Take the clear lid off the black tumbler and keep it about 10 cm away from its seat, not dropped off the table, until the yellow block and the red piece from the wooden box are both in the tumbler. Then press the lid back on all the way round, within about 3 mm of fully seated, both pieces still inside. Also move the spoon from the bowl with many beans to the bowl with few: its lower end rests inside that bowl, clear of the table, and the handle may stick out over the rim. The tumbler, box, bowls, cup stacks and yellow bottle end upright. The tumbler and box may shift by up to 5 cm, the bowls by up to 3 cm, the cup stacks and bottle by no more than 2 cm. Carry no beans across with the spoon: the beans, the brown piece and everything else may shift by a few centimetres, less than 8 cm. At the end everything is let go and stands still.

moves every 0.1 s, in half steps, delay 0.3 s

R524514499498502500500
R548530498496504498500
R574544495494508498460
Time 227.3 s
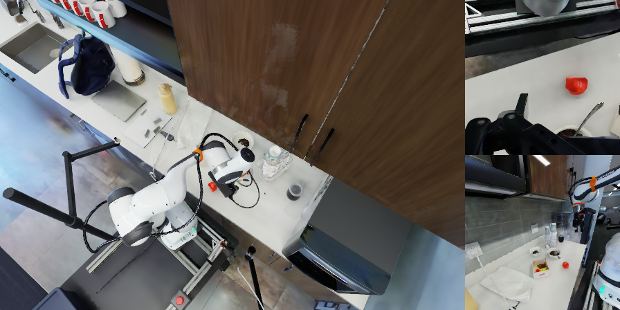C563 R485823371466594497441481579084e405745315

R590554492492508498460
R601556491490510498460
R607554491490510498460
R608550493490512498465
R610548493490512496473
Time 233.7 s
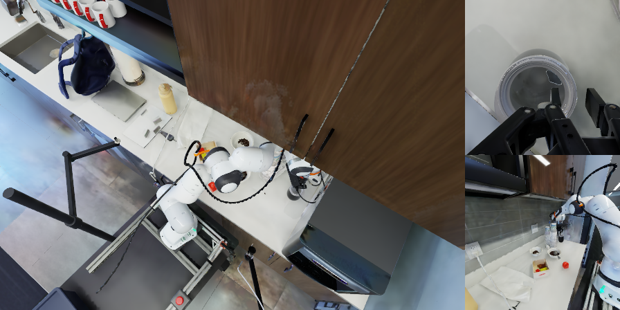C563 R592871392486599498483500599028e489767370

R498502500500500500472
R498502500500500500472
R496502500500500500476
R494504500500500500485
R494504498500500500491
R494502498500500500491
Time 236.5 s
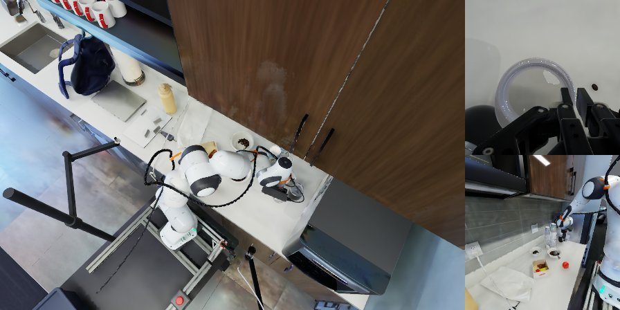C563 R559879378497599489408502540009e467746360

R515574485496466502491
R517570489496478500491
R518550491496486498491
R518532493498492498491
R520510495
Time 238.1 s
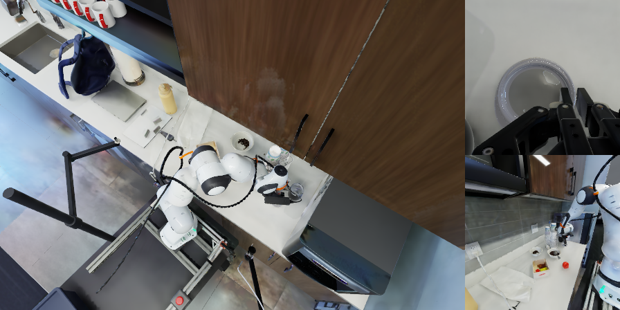C563 R559897375499599487400500509009e476753363

hold
hold
hold
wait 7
R500498500500502500517
R500498500500502500517
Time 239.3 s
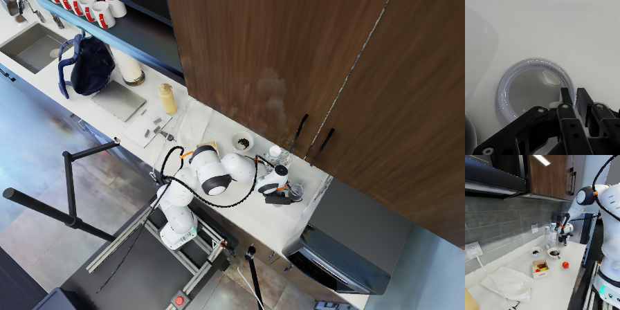C563 R560897375499599486400500508009e476753364

R500498500500502500517
R498500500500502500508
R498472500
R496444500
R460408496500498502500
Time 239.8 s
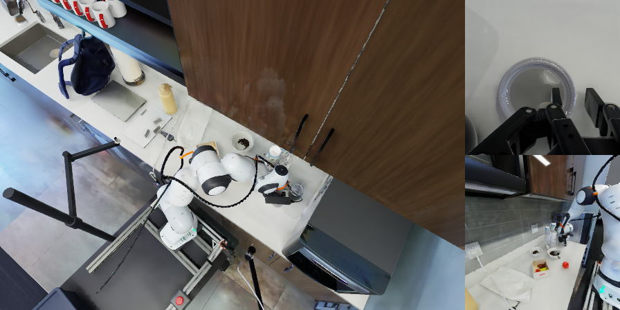C563 R560897375498599486400500508026e476753364

R424380493500498504500
R376374488502496508517
R338378489504496510517
R312396501503494512514
R301412517503492514505
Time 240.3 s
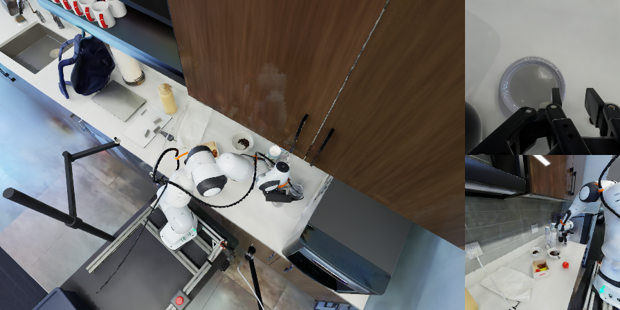C563 R557886375496599485400497508028e470748360

R304440549503490512500
R312464577503488512500
R327490604504486510500
R338508621503488512500
R348518631505488512500
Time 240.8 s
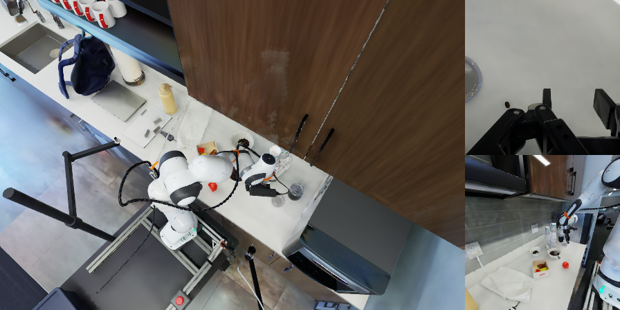C563 R528869378487598484401488505043e447738349

R356522634505490514500
R360524634505490514500
R364526634503490514500
R368528634501490516500
R372530638501490516500
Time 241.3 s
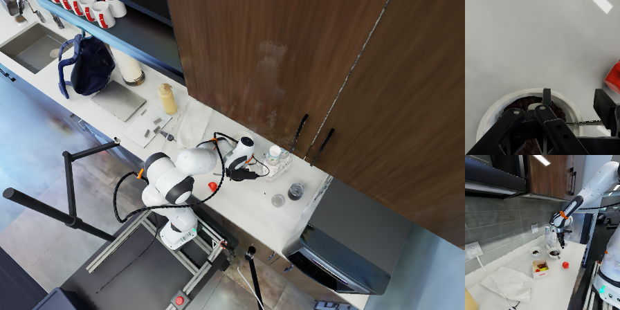C563 R501870401482597482402481495043e439736349

R375530642501490516500
R375530644501492518500
R377530645499492518500
R379532643499492518500
R407544616499494516500
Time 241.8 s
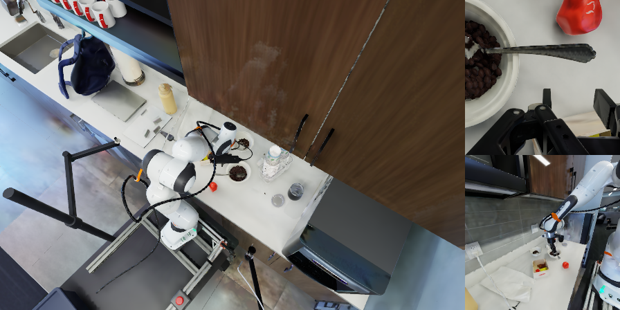C563 R476873425478596481404475487043e439738357

R430556589499496514500
R461554554499500512500
R482548533502504508500
R491532524504504506500
R493520520504504504500
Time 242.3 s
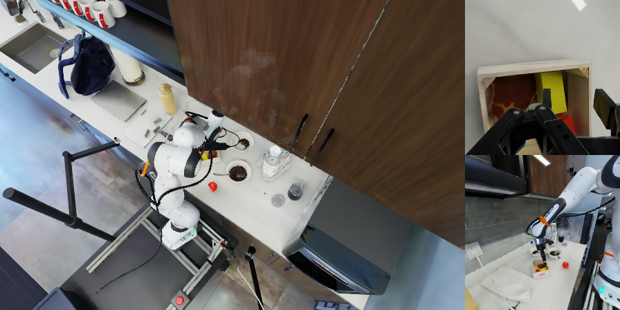C563 R458878445473594478407469481043e443742370

R493510518504504504500
R493508518506504504500
R493508516504504504500
R493508514504504504500
R495508512
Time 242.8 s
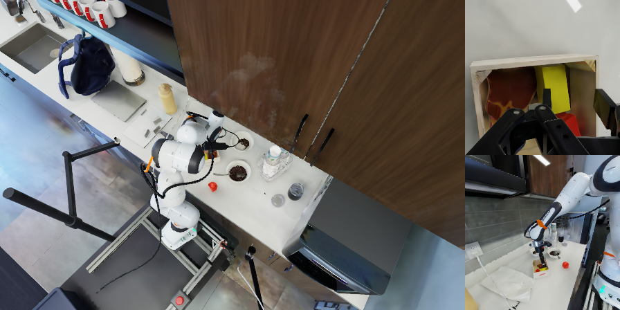C563 R457882447472593476408467481043e445744375

R496508508
R498506504
hold
hold
hold
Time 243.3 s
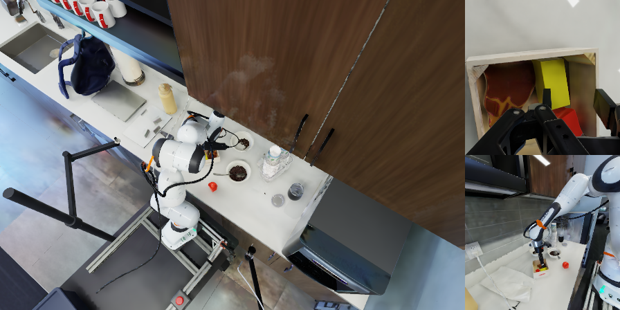C563 R456883448470593478408466483043e446744376

hold
hold
hold
hold
hold
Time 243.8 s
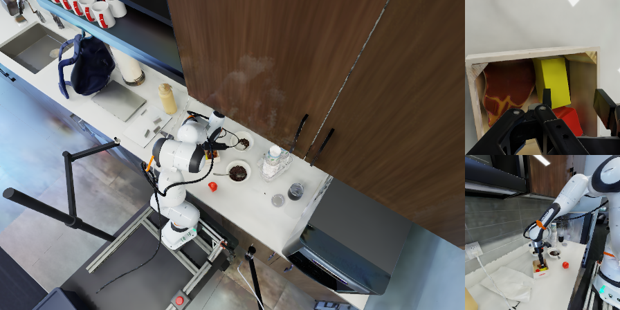C563 R456884448470593478408466482043e446745376

R500498498506496490500
R502496496515492483500
R502496490519486475500
R505492478521484469500
R505488470522482467500
R506484466524482465500
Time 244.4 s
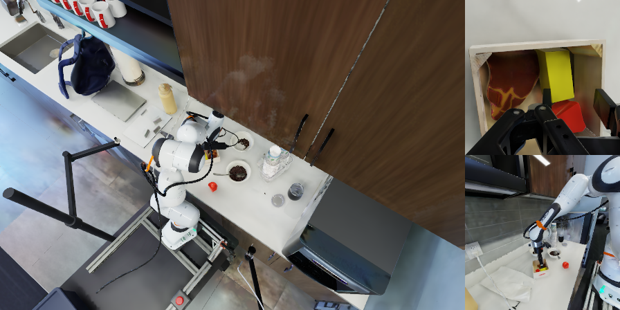C563 R456884450471594481407468480043e445745376

R506484466522484465500
R504484466522486467500
R501488470515492475500
R499492474509496482500
R499498478505500488500
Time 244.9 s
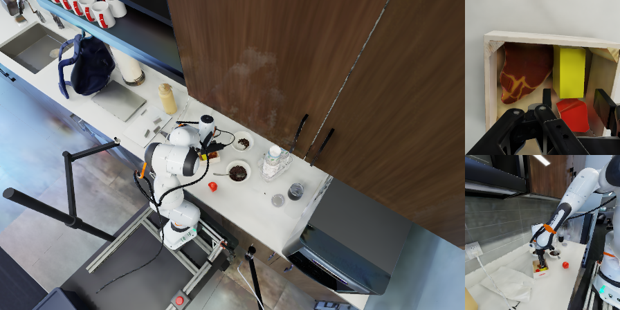C563 R458884451491599495407490466043e440741370

R499502482502502492500
R499510484500502494500
R497516484500502494500
R497520484500502494500
R497526486498504494500
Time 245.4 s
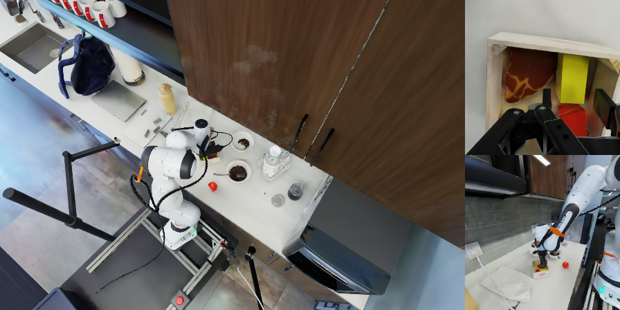C563 R458884449498600500408498462043e438740366

R497530488
R494530492
R494532492
R496532494
R496530494
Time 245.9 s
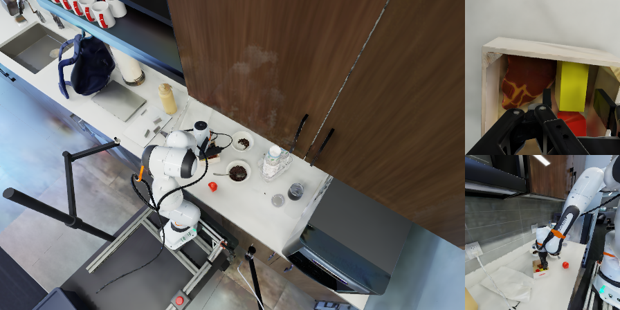C563 R458887448499600500407499462043e438740368

R496528494
R496526492
R498518494
R498512494
R500508494
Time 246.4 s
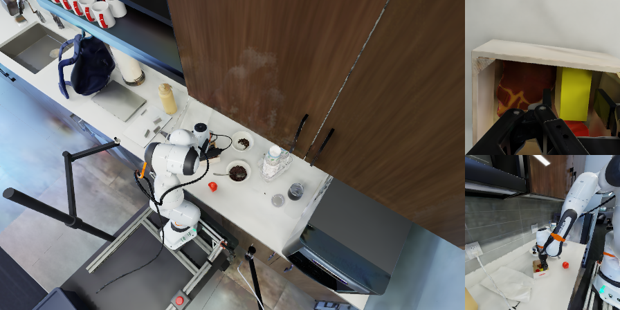C563 R457892448499600500407499462043e440741371

R500504494
R500504494
R500504494
R498504494
R498502496
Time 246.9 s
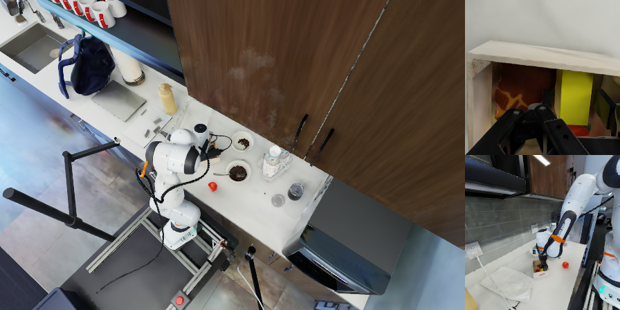C563 R457893447499600500407499462043e441742372

hold
hold
hold
hold
R500500500500498502460
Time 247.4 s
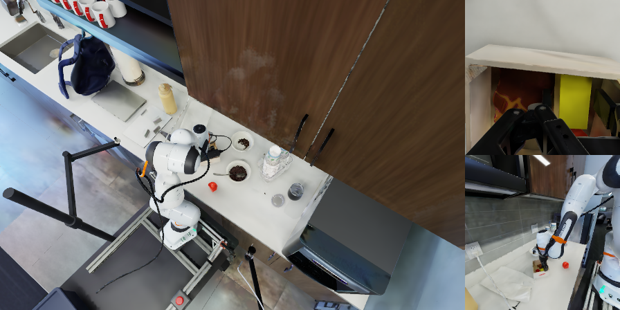C563 R457894447501600499407500463043e441742372

R500500500500498502460
R500500500500498502461
R500500500500498500470
R500500500500498500471
R500500500500498500471
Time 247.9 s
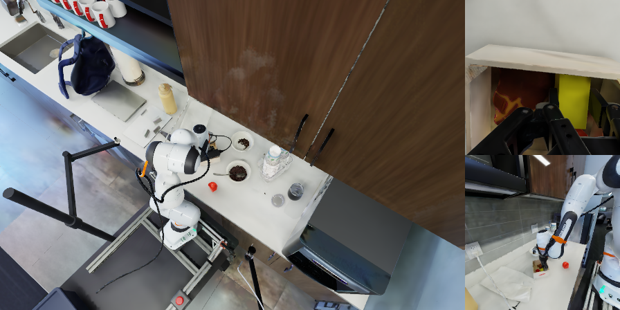C563 R457894447500600500407500464031e441742372

R500478498500498500471
R500456496
R500434496
R500414494
R502384490500502500490
R505362486500504500490
R540368458502520500490
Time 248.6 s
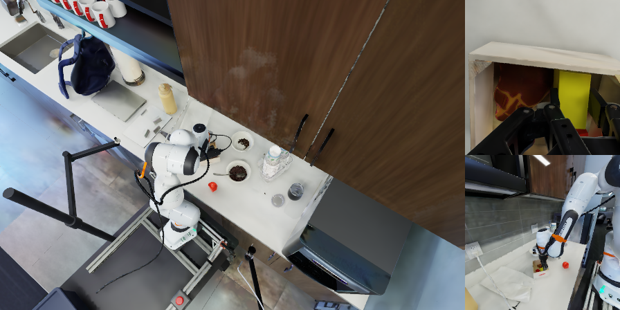C563 R457891447501600500407500463030e439741369

R573382429506536500490
R605408401506550500490
R618428381508558500490
R618440377508562500490
R612444379508566498490
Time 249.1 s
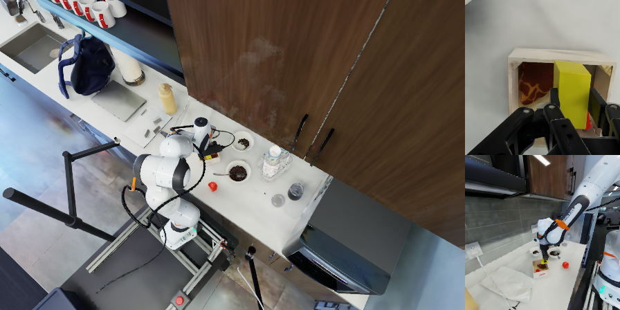C563 R465872443502600501404502473030e432737354

R608444383508566498490
R607444387508566498490
R611444387508566498490
R613444387508566498490
R615446387506566498490
